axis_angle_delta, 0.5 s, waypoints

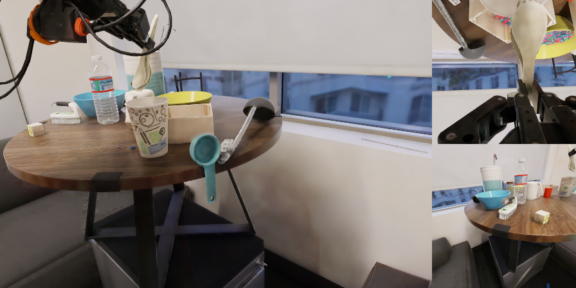R 471 -145 226, 81 3 -59, -1 100 4, 10. Camera 71 -611 233, 74 57 -36, 59 -80 -5

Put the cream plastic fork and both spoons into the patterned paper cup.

position: 0.1 -1.2 0.0; rotation: -0.16 -0.89 0.43 2.5; gripper: 0.8
